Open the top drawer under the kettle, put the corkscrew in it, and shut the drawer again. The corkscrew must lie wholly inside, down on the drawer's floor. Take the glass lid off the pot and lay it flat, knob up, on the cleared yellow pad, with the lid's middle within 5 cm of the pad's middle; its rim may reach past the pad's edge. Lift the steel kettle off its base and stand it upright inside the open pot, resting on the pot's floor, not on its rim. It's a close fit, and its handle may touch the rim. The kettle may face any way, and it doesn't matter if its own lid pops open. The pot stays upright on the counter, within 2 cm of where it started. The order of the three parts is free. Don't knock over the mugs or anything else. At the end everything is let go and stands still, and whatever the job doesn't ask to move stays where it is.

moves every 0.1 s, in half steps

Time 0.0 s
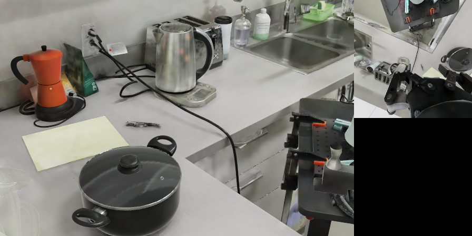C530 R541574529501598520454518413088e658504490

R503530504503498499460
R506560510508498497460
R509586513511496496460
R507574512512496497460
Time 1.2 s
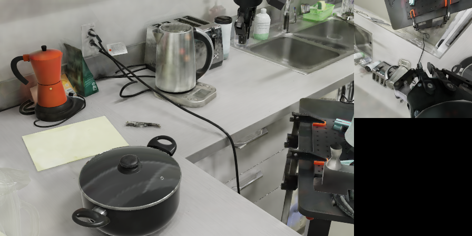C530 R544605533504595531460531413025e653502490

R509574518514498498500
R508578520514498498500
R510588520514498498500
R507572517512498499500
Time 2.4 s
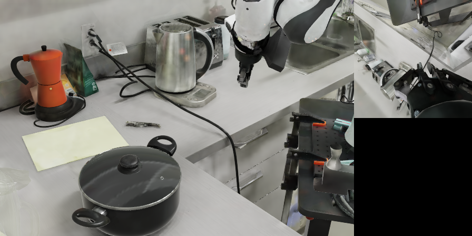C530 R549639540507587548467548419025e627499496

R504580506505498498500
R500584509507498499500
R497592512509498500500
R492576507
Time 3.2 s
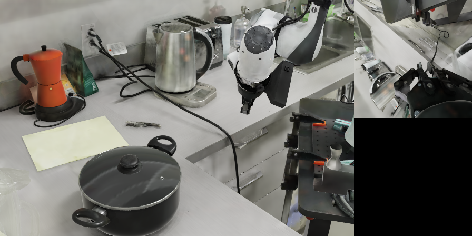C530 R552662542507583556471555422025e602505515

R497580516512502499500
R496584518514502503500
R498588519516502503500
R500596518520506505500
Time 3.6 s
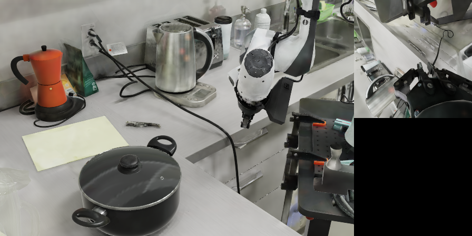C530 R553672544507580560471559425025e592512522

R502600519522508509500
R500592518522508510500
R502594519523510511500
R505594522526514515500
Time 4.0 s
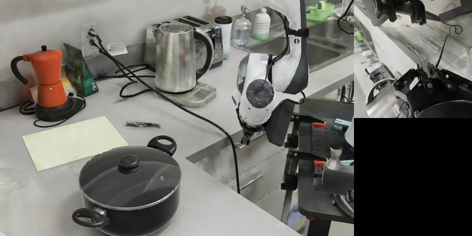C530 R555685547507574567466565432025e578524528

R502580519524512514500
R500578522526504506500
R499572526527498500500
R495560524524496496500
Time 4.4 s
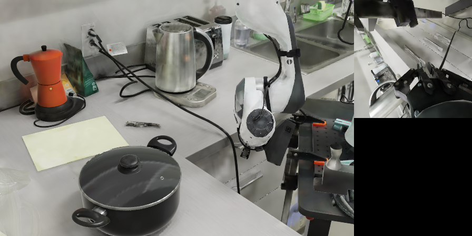C530 R557695550509565575461572442025e567538529

R492554525523490489500
R490544524522486482500
R490538524521484479500
R490526520515488483500
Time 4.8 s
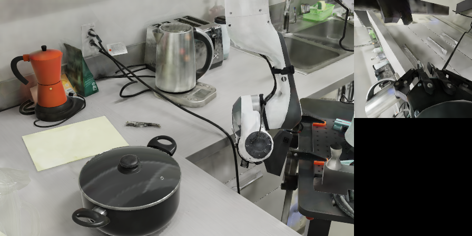C530 R557703553509556582469580449025e560550526

R492520516514488485500
R494514517512490484500
R494512517513490482500
R494514517513490482500
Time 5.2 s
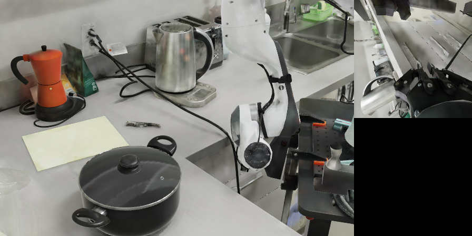C530 R556706555508551585476584452025e557555525

R497514516513490482500
R497514514513490482500
R499508511511494486500
R499502506509496491500
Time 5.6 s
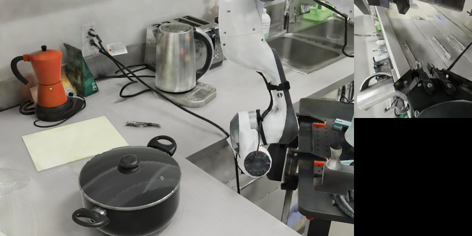C530 R556708556507548588483587454025e556559523

R500498504506498492500
R500494504505498494500
R499492506505500494500
R499492506504500495500
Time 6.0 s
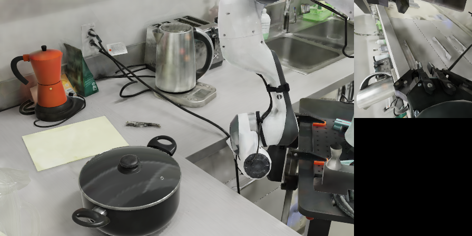C530 R556709556508546588485588455025e555561523

R498494504
R500496500
hold
hold
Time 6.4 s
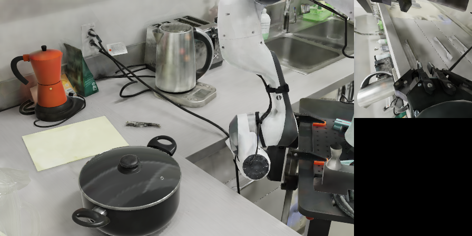C530 R556708557508545589486589456025e555561522

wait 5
R496500509503498499500
R493498519504496497500
R489498523504496495500
R489500517504496497500
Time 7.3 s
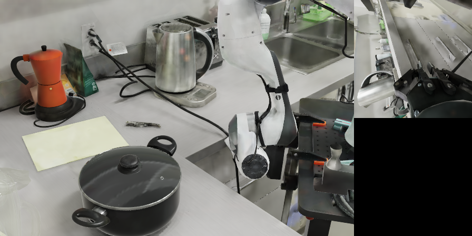C530 R556708559508544590487590458025e555561522

R489502514504496497500
R489504514504494497500
R488504516504494497500
R485504517504494497500
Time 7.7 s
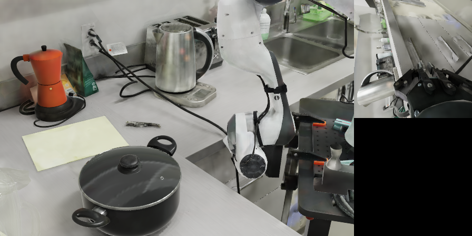C530 R555707561509542590489591459025e555561522

R486504515504494497500
R488504510503494499500
R491506505
R492506503
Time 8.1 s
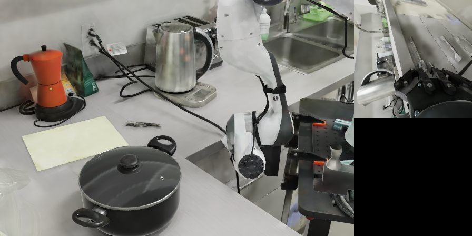C530 R554707563508540591490591460025e555562522

R491506500
R491504500
R493504501
R495504502
hold
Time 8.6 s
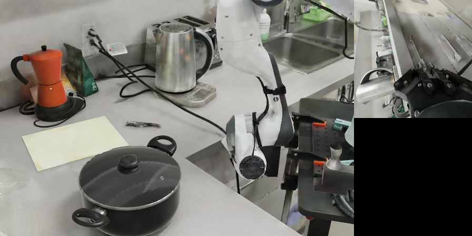C530 R554707563507540591491591460025e554562522

hold
hold
hold
hold
R501498498500500500476
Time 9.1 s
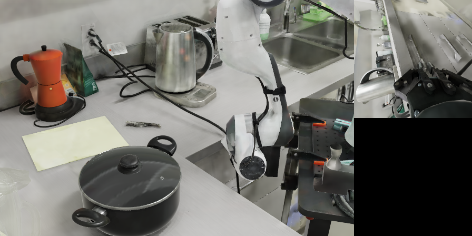C530 R553708563506540591491591460024e554562522

R501498498500500500476
R501498498500500500479
R500498500500502500485
R500498500499502502485
R500498500499502502485
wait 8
R510498489495508502490
R520498477488514503490
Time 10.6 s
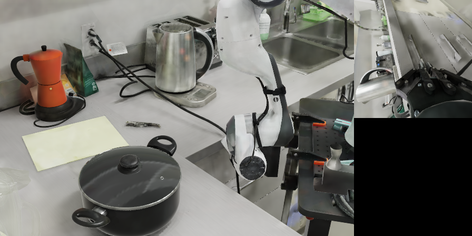C530 R553708563507540591491591460016e555562522

R533498465482526505490
R544500450475536506490
R553500441473544505490
R558500435473546505490
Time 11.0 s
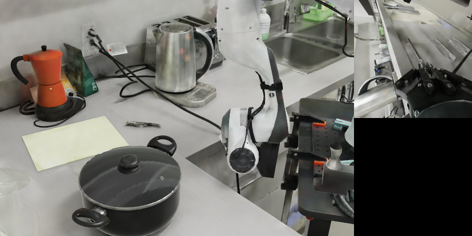C530 R556708559519548586481588456017e556559526

R561500434476548504490
R561500434476548504490
R562500437480544504490
R560500440483540503490
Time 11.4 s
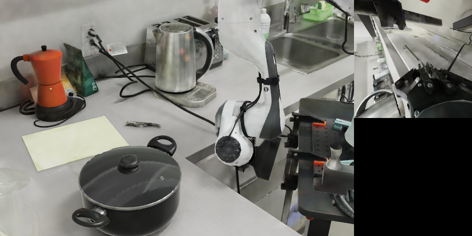C530 R561708553533555577470583454017e559556530

R556500445486534502490
R553500450489528504490
R550500457490524502490
R546500460493520501490
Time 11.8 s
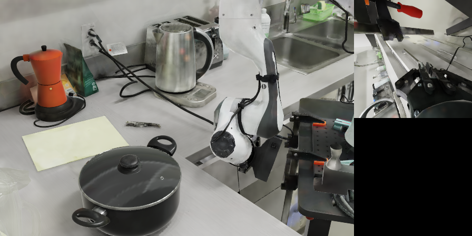C530 R565708548542559569462581455017e560555532

R544500464493520501490
R544500464493518501490
R546500465493518501490
R543500467493516501490
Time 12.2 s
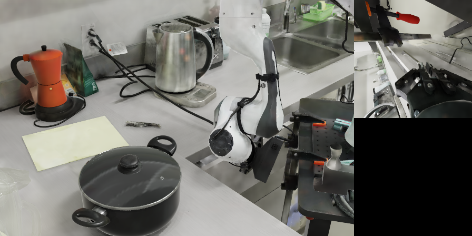C530 R566708546545560566459580456016e560555533

R541500471494514499490
R536500475496512500490
R535500479496510498490
R534500481496508498490
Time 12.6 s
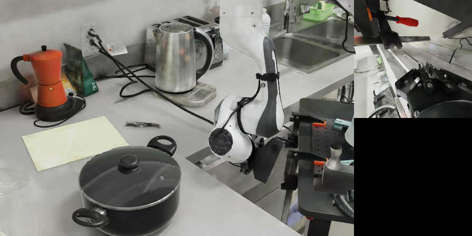C530 R567708545546560565458579456016e561554533

R534500481496508498490
R531500482496506498490
R529500485496506498490
R525500490496506498490
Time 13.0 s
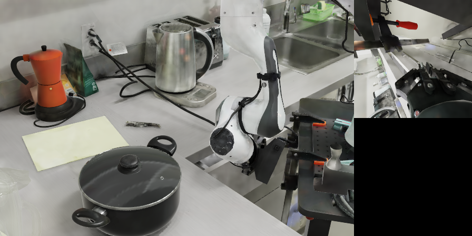C530 R569708543547561564457579456016e561554533

R522500495
R519500498
R518500500
R517500502
R517500502
R517500502
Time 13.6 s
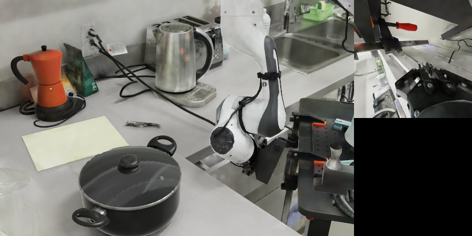C530 R569708543548562563456578456016e561554533

R517500502499502497514
R517500502499502497513
R517500502499502497513
R508502502499498497505
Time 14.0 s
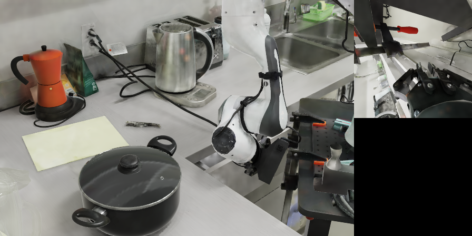C530 R572708542550561561456579457029e561554534

R496502505
R489502504
R489502504
R489502504
R489502504
R489502504
R489502504
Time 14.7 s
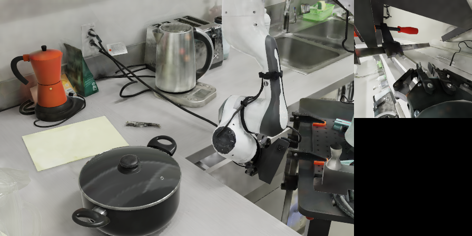C530 R572708542550561561456579457029e561554534

R480490486
R472480466
R454456453488494506500
R440432444478492509500
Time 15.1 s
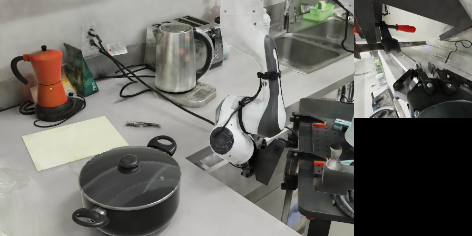C530 R566706538546564562457577452029e562551532

R430412448468488516500
R432396456462486519500
R439402470458494522500
R446414483457500524500
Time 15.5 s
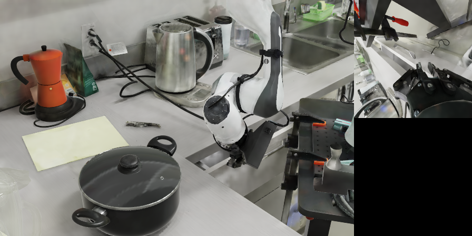C530 R551696530533580551453560436029e569537532

R453442497460512527500
R456464503462520528500
R458482504462526528500
R454490502462528528500
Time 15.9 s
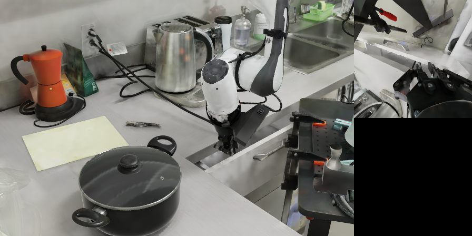C530 R541691531521593531440538429029e579529538

R451494501462528528500
R445494502462528528500
R456514503469522523500
R470530503476518517500
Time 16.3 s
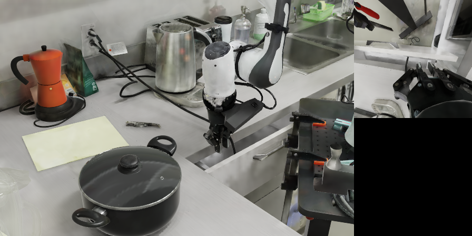C530 R533690532509599513429516432029e584530545

R481546498481514511500
R487546494486510506500
R491544496491508505500
R493540497494508504500
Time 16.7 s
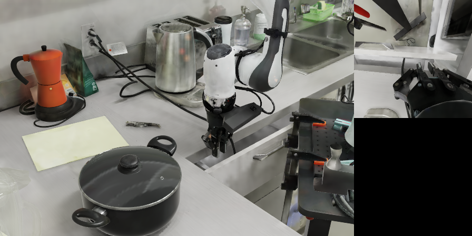C530 R532695531506600506427509432029e583534548

R496536500496508503500
R496534500496508503500
R496534500498508504500
R496534498499508502500
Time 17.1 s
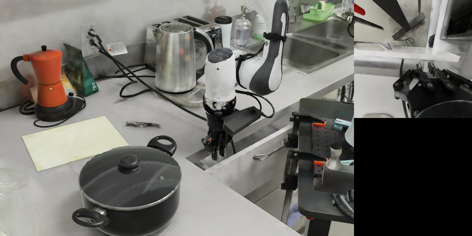C530 R532698532505600505427507432029e582537550

R496534498499508502500
R496526498499508502500
R496520498499510502500
R496516500500510500500
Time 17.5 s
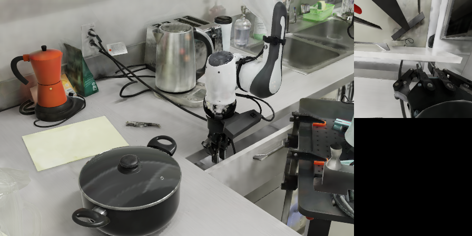C530 R531701531504600504427506432029e581539551

R497512501500508500500
R498512499500508500500
R498512499500508500500
R498510499500508500500
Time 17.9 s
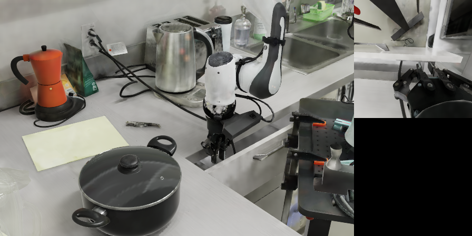C530 R531701531504600504426505433029e580539551

R500508500
R500506500
hold
hold
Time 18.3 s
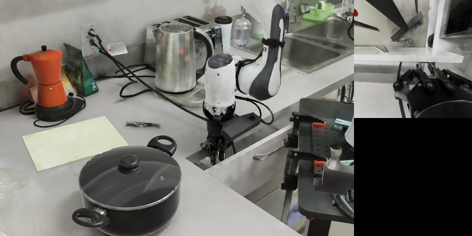C530 R531702531504600503424505435029e580541552

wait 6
R501498503
R501498503
R501498503
R501498503
R501498503
R501498503
R501496503
hold
R512496490
R521496479
R531496468
R537496460
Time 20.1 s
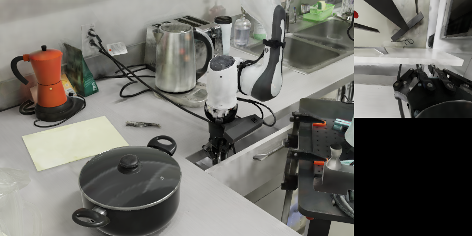C530 R532703530504600505425506435029e579541551

R538494458
R542494454
R546494451
R542494456495500497500
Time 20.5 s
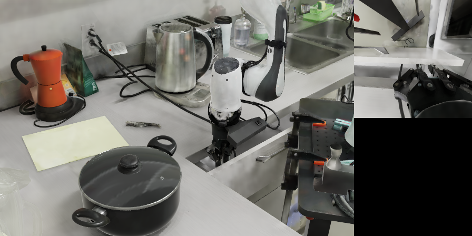C530 R535703527503600507424507435029e578540549

R538494458494500499500
R536494462494500499500
R534494463494500499500
R534494463494500499500
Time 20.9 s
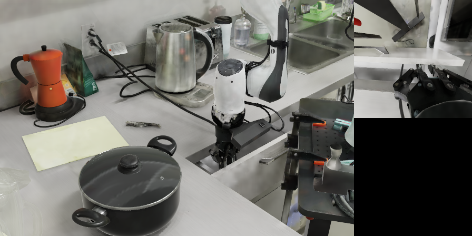C530 R537703525504600507425507435029e578539548

R534494463494500499500
R532494467492500498500
R528494469492500498500
R525494472492500498500
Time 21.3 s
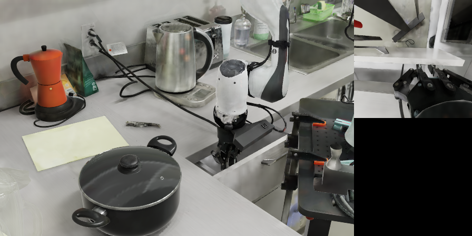C530 R538703523504600507425508435029e577539547

R524494474492500498500
R521494475492500498500
R521494475492500498500
R520494477494500499500
